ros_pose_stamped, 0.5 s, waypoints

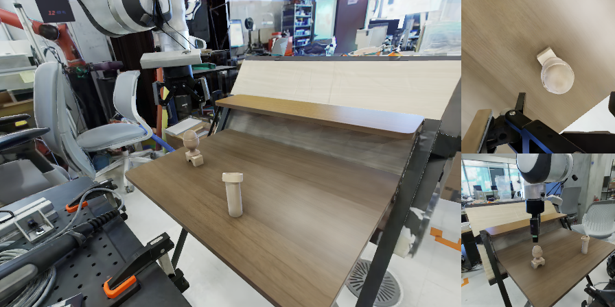R 596 171 151, -1 0 -100, -77 64 0, 88. Camera 287 -396 336, 56 69 -45, 74 -66 -9
pose: {position: {x: 0.5960, y: 0.1708, z: 0.1515}, orientation: {x: 0.426, y: -0.905, z: 0.000, w: 0.004}}
gripper: {position: 0.0879}

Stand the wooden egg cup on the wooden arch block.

pose: {position: {x: 0.5977, y: 0.1715, z: 0.1536}, orientation: {x: 0.426, y: -0.905, z: 0.001, w: 0.003}}
gripper: {position: 0.0882}
